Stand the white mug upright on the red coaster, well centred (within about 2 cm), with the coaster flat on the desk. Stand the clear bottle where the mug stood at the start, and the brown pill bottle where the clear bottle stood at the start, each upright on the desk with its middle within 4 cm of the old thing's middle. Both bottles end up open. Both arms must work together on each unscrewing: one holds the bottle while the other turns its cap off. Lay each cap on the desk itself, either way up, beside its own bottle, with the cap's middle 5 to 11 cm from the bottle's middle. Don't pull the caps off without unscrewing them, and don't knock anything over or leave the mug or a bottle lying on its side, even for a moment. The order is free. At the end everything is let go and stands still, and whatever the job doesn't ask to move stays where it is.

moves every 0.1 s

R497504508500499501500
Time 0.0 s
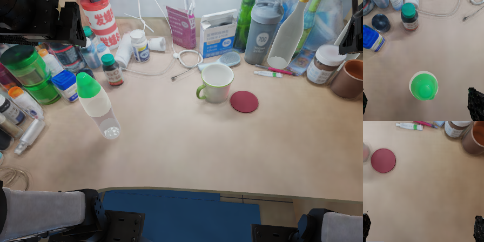C556 R577563328504588547600501491094 L440561338503587550600502491094

R488515528498497503500
R474533556496493506500
R453554582494490510500
R434571592494490511500
R417581586494491512500
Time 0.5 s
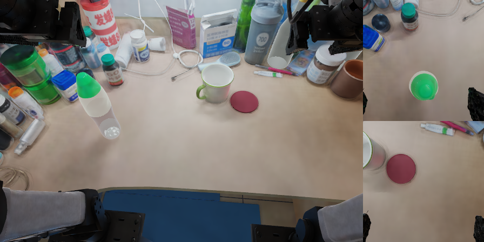C556 R561583350491593535600508505094 L440561338503587550600502491094

R410580571496492511500
R418569553497494510500
R441547534500498508500
R468523520502501506500
R487506511502503505500
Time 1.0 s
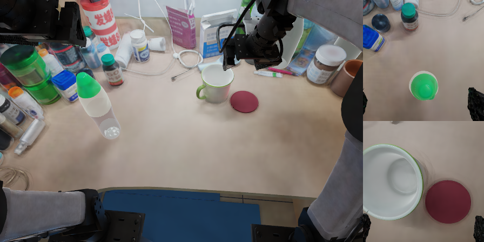C556 R535606366481594528598516514094 L440561338503587550600502491094

R496500507502503504500
R497501504500502503500
R497502502
R498502501
R498502501
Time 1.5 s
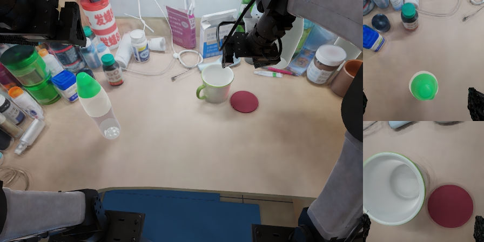C556 R535605367479593530598518512094 L440561338503587550600502491094

R499502501
R500502501
R500502501
hold
hold
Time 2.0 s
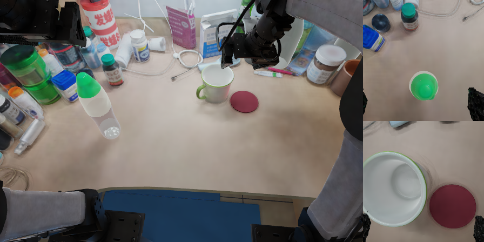C556 R534606367478593529597519512094 L440561338503587550600502491094

R501498501
R501499501
R501498501
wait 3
R499505504501500500489
R497512507501500500489
R495525511500500500475
R492535512500500500481
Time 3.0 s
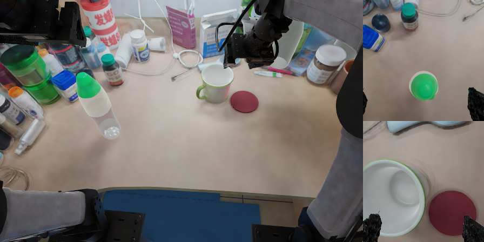C556 R534609370478593531597519512070 L440561338503587550600502491094

R491539511499499499477
R491538508499499499486
R492530506499499499487
R492523502500499500494
R493515499
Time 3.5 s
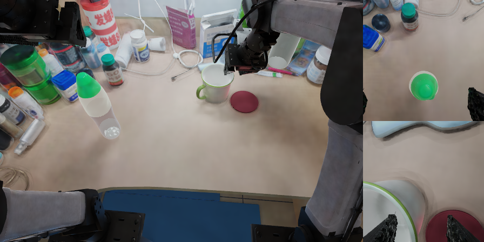C556 R533619374478593531598519511047 L440561338503587550600502491094

R494511496
R494509495
R494510493
R494510492
R495510492497499499500
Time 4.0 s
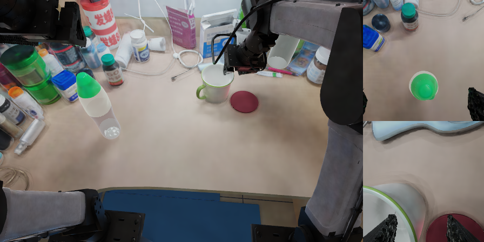C556 R533620375478592532597519512047 L440561338503587550600502491094

R496508493497499499460
R498505496498500499460
R500504497499500499475
R503503498499501498492
R504503498499501498493
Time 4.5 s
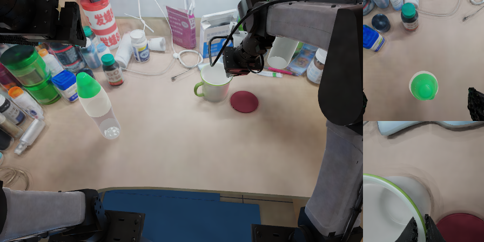C556 R531621374477592530597520513008 L440561338503587550600502491094

R503503498499501498493
R503494498
R503485497
R504468497
R504450498
R516447494
R525448494503500503493
R524458493504499503493
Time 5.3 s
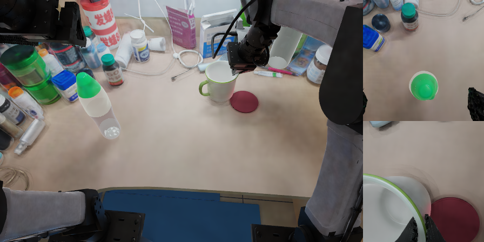C556 R536617371483596524598516509008 L440561338503587550600502491094

R530462490506498504493
R526464491509497505493
R522465490510496505493
R517463497512496506493
R513464501512495505493
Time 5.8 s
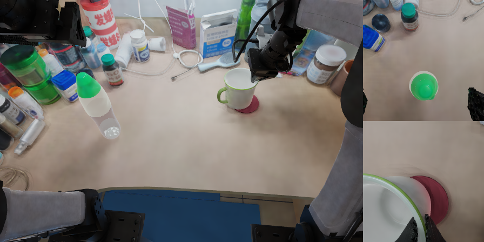C556 R548618365484596520599516506008 L440561338503587550600502491094

R509467503512495505493
R507468504511496504493
R507469503511497504493
R508471503510497503493
R509472502510498502493
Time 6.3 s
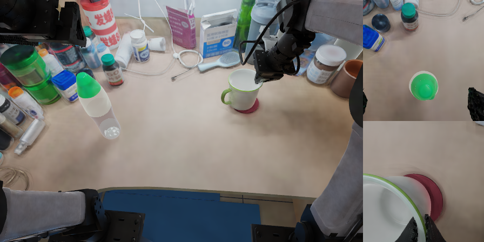C556 R551619364480595522598518509008 L440561338503587550600502491094

R510473502509498502493
R511474502509499501493
R511474502508499501493
R509473502508499500493
R508473502508499500493
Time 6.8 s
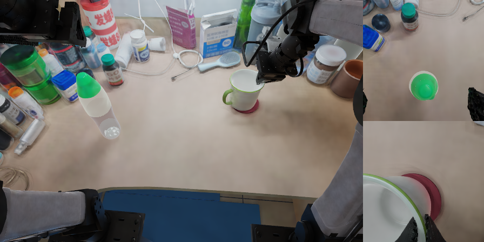C556 R551619364478595523597520510008 L440561338503587550600502491094

R508473502508499499493
R508473502508499499493
R508472503507499500493
R506474503507500500493
R499475503506499501493
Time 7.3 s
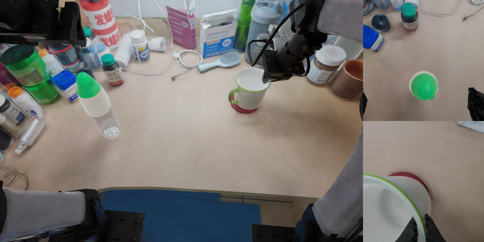C556 R556616363481595526598517509008 L440561338503587550600502491094

R493480504505498502493
R492488503503498503493
R493494504502499503493
R494496504501499503493
R495496505
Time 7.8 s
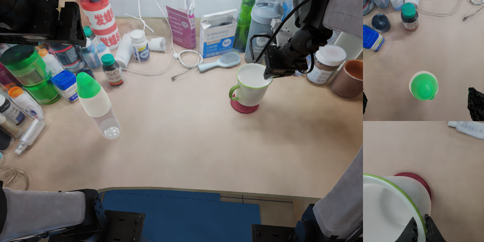C556 R555613363480594529598518511008 L440561338503587550600502491094

R495497505
R497500503
R498503501
R498504500
R499504500
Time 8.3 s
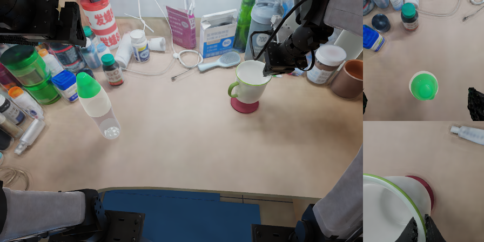C556 R554611364479593530598519512008 L440561338503587550600502491094

R499504500
R500504500
R500504500
R501504500
R500504500
R500504500
R500504500
R501508500
R501513499
R501513499
R501516498
R501516499
